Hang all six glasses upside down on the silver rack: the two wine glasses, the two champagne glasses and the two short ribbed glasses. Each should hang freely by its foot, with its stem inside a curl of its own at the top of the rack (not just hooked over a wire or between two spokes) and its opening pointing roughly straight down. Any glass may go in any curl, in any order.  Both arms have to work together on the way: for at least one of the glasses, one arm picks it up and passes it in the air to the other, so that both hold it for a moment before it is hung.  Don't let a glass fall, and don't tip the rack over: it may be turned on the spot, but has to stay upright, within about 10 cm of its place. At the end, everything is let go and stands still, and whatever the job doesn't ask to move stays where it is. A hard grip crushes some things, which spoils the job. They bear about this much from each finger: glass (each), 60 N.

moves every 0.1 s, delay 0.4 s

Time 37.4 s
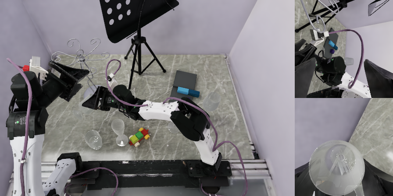C559 R440696360407514535527588538068 L449645357537527589549413506089

R549445514487517533490
R550446510487515533490
R550446507487515534490
R539453505491512527490
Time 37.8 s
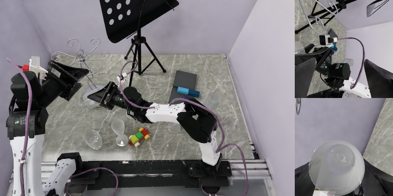C559 R448686363411500546512596524068 L449645357536526590549413505089

R536454503491511527490
R532457500491510525490
R530462498491509523490
R529465499491509522490
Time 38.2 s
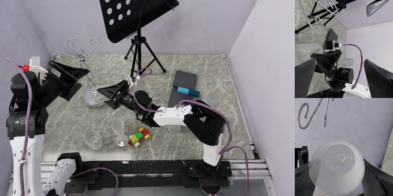C559 R458678364418487556492599511068 L449645357536526590549413505089

R525467497492508521490
R523471497493508519490
R522475498494507517490
R521478499495507514490
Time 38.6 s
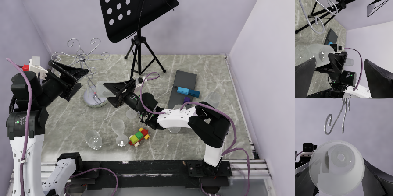C559 R464671365425479563476597504068 L449645357536526590549413505089

R521478499495507514490
R521478498495507514490
R521478497494507514490
R519481498495506512490
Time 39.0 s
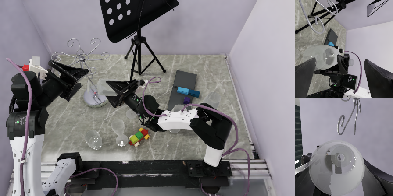C559 R466666364430474566465594500068 L449645357536526590549413505089

R518484499497505510490
R516487500498504508490
R515489500498504507490
R514491500498504506490
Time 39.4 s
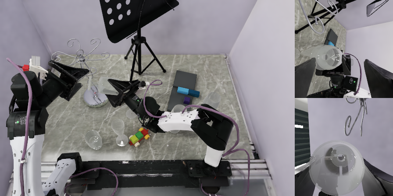C559 R468663364434472570458591497068 L449645357536526589549413505089

R514491500499504506490
R512491499499503505490
R509491499500502504490
R504494499
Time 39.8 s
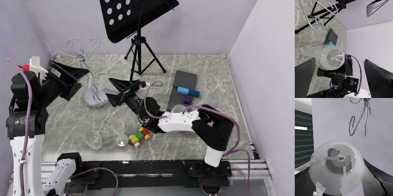C559 R469662364436471571455589497068 L449645357536526589549413505089

hold
R498504499
R497506500
R497506500
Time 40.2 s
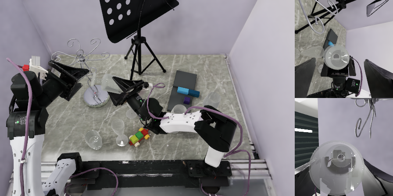C559 R472660364439469573452588497068 L449645357536526589549413505089

R497505500
R498505501
R498505501
R498505501
R498505501
R498504501
R498504501
R498504501
R498504501
R499504501
R499504501
R499504501
R499503501
R499503501
R499503501
R499502501
hold
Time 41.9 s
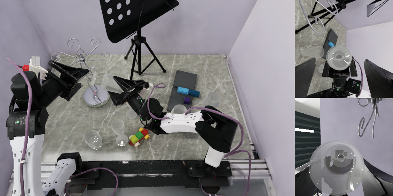C559 R473658363440468573450587498068 L449645357536526589549413505089

hold
hold
hold
hold
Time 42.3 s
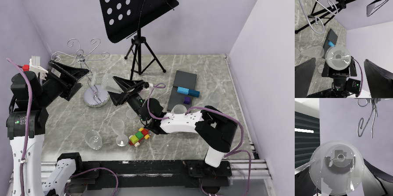C559 R473659364440468573451587498068 L449645357536526589549413505089

hold
L504504503
L507508506499500498500
L510512510499500497500
L508516514498498496500
L503515515499496497500
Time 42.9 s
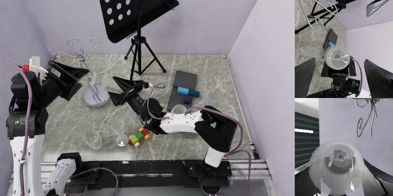C559 R472659364440468573451587497068 L449645357537526589549413505089

L502512515500496498500
L502509515501496499500
L503510515501497500500
L502509513501497500500
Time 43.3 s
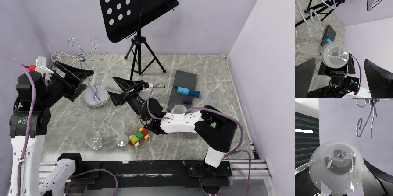C559 R472659364440468573451587497068 L453647357540527588547412505089

L501510514500496500500
L501511514500496500500
L503512515500497500500
L503513515500497500500
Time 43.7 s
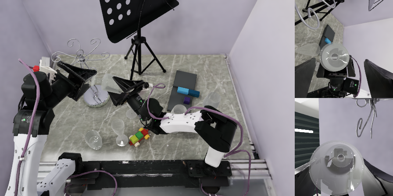C559 R472659364440468573451587497068 L455648359541526588546411505089

L501511514500497501500
L499509512500497501500
L498508510500497501500
L497507509500497500500
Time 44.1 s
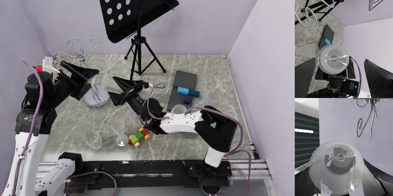C559 R472659364440468573451587497068 L457649360541525588545411505089

L498506508501497500500
L498507508501497500460
L498506507500498500460
L498504504500498500460
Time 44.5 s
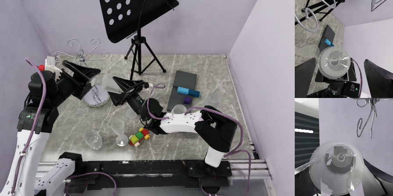C559 R472659364440468573451587497068 L458650361540526588546411505089

L499499502501499500484
L499499502501500500485
L500499502501500500485
hold
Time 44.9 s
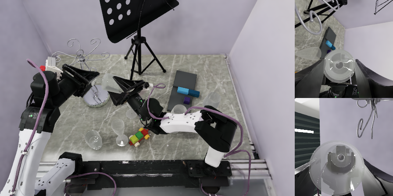C559 R473659364440468574451587498068 L457652363538526589546411507055

hold
hold
hold
hold
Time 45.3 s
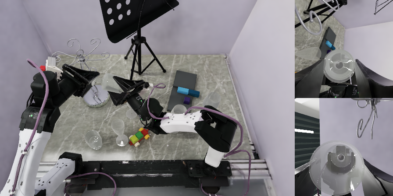C559 R473659364440468574451587498068 L457652363538526589546411507055

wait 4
R499500498
hold
hold
hold
R499501498500499500523
R499502499500499500523
R499505499500499500521
R502507502 L500499497
R514513506 L500498495
R524520508499503500500 L500496494
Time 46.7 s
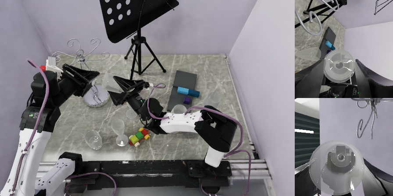C559 R472659364440468573451587498078 L457652364538526589546411507055

R536530510498503499500 L500497495
R545532511498503499500 L501499496
R548522512499504500500 L501499497499503504490
R546517509500503499500 L501496497500505507490
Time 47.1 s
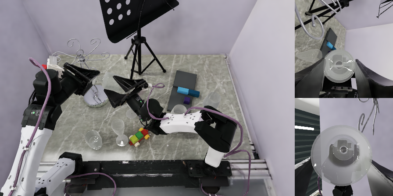C559 R472659362438466571450587497089 L457653365537527589546411508055

R534510508501502492500 L503492498500508512490
R524504508503501486500 L506488499501512517490
R517502513505500480500 L510487503501514522490
R513510517505501474500 L514491505501516524490
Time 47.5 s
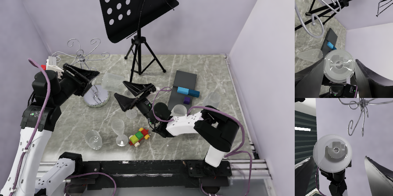C559 R482669363437470572454589497090 L457653364537527589547412507055

R512520522504501469500 L517495508501518526490
R511524524503500467500 L519498510501519526490
R512523520504499466500 L518499514502519526490
R514523517504498466500 L517499516503520526490
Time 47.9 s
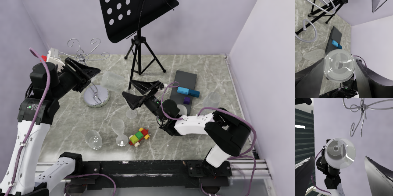C559 R488668365434472569462592500090 L458649366541530586559419501055

R515525510504497466500 L516500517505520526490
R518526505503497466500 L514502517506521525490
R523525499503497466500 L511506515507521525490
R527524495503497466500 L508508513507522524490
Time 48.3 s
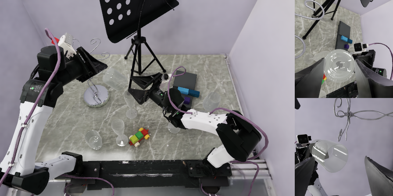C559 R491670371427487567487599505090 L464646371547538580575435488055

R532523491504497466500 L504514506508522524490
R535524490504497466500 L502518500508523524490
R538525488503496465500 L498522492507522524490
R540526486503496465500 L495523488505521523490
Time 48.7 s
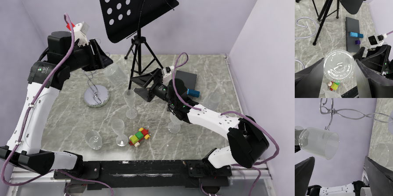C559 R494673371422505563515598510090 L468646379551544574584454471055

R543525484503495465500 L495522490503518520490
R545526482502495465500 L495520493501516517490
R548525481502495466500 L492517501499512512490
R549524480502494466500 L488515509497508508490
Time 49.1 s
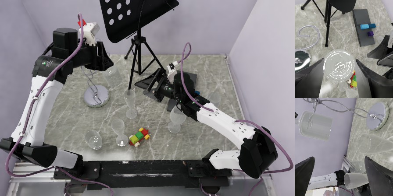C559 R501675367422523559540590517090 L468650381554549569584475453055

R551524479501494466500 L490510508497506504490
R552523478501493465500 L493504504498504503490
R553523478501493465500 L499499496499504501490
R555525478501493465500 L502497493499504501490
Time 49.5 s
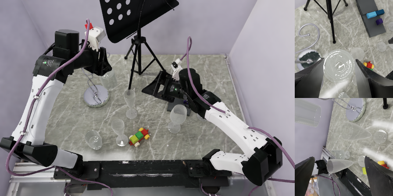C559 R510677363426539555559577524090 L467653380555553565581488442055

R556526478500494465500 L502498494499504500490
R557526478500494465500 L501498494499504500490
R557527478500494465500 L501499495499503500490
R555526480500494467500 L500500497
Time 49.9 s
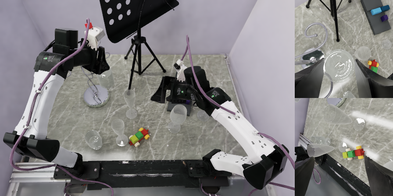C559 R521679356435557550575556535090 L464656383554556563580489441055

R547523484500496472500
R542520487500497476500
R537518489500498479500 L499502501
R533516490500498481500 L499501502
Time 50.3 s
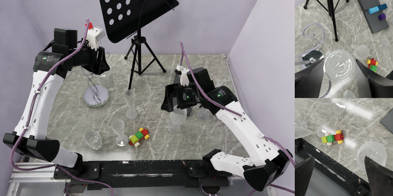C559 R532684350447572545583534543090 L464655382556556561578489438055

R530516491500499482500
R527516492499500485500
R525516493499501486500
R523517492499500487500
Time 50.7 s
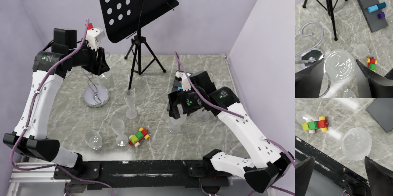C559 R540688346458580543585519549090 L464655381556557560578489438055

R523519492498500486500
R523520491497500486500
R522519492497501487500
R520517493497502489500
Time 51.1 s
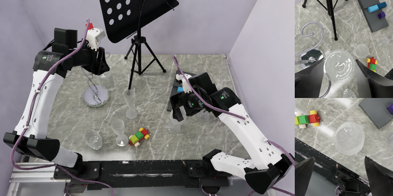C559 R544689345463582543585511552090 L464656382556557560578489438055

R518515494497502490500
R516513494498502491500
R516512494498503492500
R514510495498502493500
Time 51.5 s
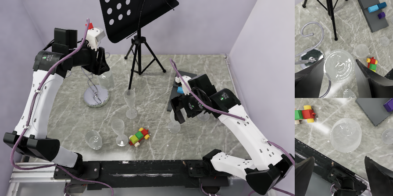C559 R546690344467584542584506554090 L464656382556557560578489438055

R510506497498502496500
R505503499
R502502500
hold
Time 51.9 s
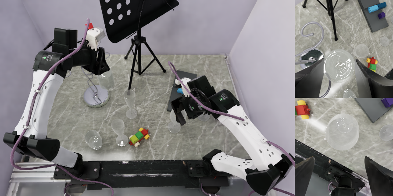C559 R548692343470586542584503554090 L464656382556557560578489438055

hold
hold
hold
R496508506 L495501506
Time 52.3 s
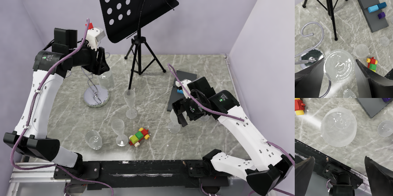C559 R550694342474588541585500553090 L464656382556557560578489438055

R493516510 L490503511500500501490
R489525516 L487504516
R485529521 L488507517
R484528524503500502500 L491508514498504501490
R483525525504500503500 L493507510499505501490
R483520524505500503500 L493504507499505500490
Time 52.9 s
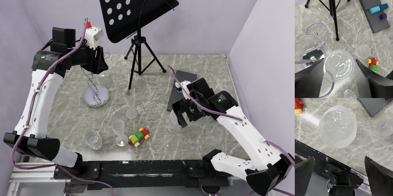C559 R550696342475588540585500553090 L463655383555557561579489439055

R484518523505500503500 L493504504499505500490
R485516520504500503500 L493504501499505500490
R487515519504500502500 L493505501498505500490
R489509515503500502500 L493506498498505500490
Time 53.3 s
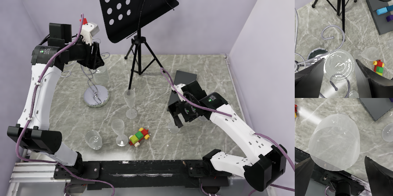C559 R548707346476590538585500553090 L457657389553557563580490441055

R491504512503500502500 L493506497498505499490
R493500509503501502500 L493506495498504499490
R494499507502500502500 L493506493498505499490
R495500505502500502467 L494507491497505499490
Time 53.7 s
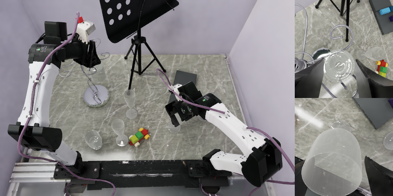C559 R546712349476589539585500553090 L454656391553557563580491441055

R496500505501501501467 L494507489498505500490
R496500504501500501475 L494507488498504500490
R496500503501500501482 L494507487499504501490
R497500503501500501481 L494506485499503501490
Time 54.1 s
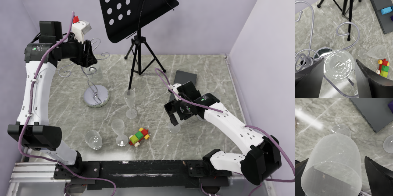C559 R545713351475588540585500553086 L450657391553557563580490441055

R497500503501500501481 L494506483499503501490
R498500501 L497504480499503501490
L501504478498503501490
R500499499 L505504475498504500490
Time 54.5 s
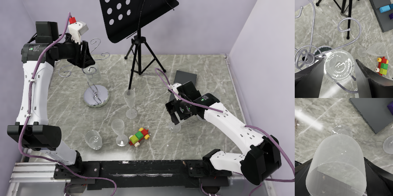C559 R545713352475588541585500553076 L448657390555557562579489440055

R500497499 L506504474498504500490
R500492499 L506505474498504500490
R500487498 L506507476498503500490
R500487499 L506508481497503499490
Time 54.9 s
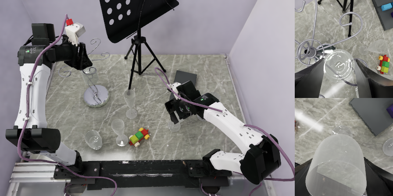C559 R544713353474587541585500553076 L446657388554557562580490441055

R500484498 L506509486497503499490
R500482499 L505508490497503499490
R500481499 L505510492497503499490
R500480499 L505510492497503499490
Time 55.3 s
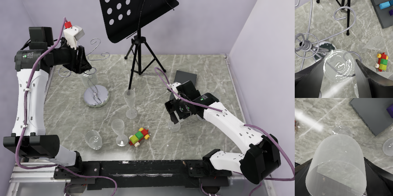C559 R544713353474587541585500553076 L446655383554556563580491440055

R501481499 L506509492497503499490
R501484498 L505506493498503499490
R501487498 L504502495
R501489498 L503500496
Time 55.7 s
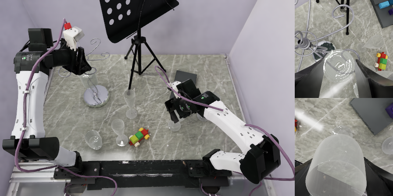C559 R544711353474588541585500553076 L446655382554556563580491440055

R501490499 L502500497
R500489499 L502501498
R500491500 L501502499
R501494499
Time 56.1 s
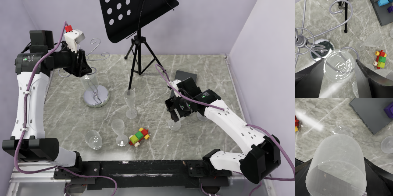C559 R544708353474588541585500553076 L447657380554557561579489440055

R501498499
R501498499
R500498500
R500498501
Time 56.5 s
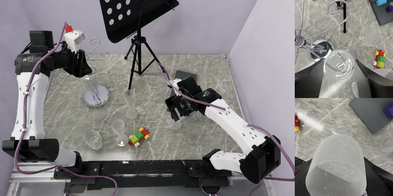C559 R544706353474587541585500553076 L447657380555557561578489439055

R500498501
R500498501
R500498501
R500498501
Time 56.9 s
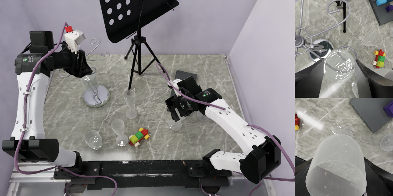C559 R544706352475588540585500553076 L447658380555557560578489439055

R499498501
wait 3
L501500498
L503500495
L504500493
L505499492
L505498494
L505499497
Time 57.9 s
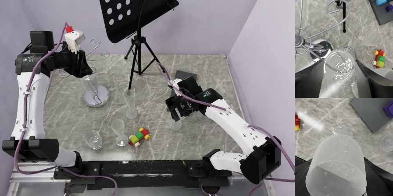C559 R544706352474588541585500553076 L447658380556557560578489439055

L506499500
L506499502500496500490
L506497503500496500490
L506496504501496500490
